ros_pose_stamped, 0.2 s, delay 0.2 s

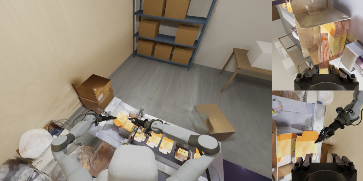R 543 38 345, 43 74 -51, 9 53 84, 49. L 645 208 199, 38 -79 -48, 22 58 -78, 24. Camera -58 -47 1362, 70 4 -71, 8 -100 1
right_pose: {position: {x: 0.5429, y: 0.0384, z: 0.3450}, orientation: {x: 0.147, y: 0.858, z: 0.461, w: 0.174}}
right_gripper: {position: 0.0488}
left_pose: {position: {x: 0.6450, y: 0.2081, z: 0.1987}, orientation: {x: 0.006, y: 0.861, z: -0.457, w: 0.224}}
left_gripper: {position: 0.0239}

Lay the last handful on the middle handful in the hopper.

right_gripper: {position: 0.0501}
left_pose: {position: {x: 0.6389, y: 0.1795, z: 0.1727}, orientation: {x: -0.001, y: 0.851, z: -0.479, w: 0.216}}
left_gripper: {position: 0.0004}
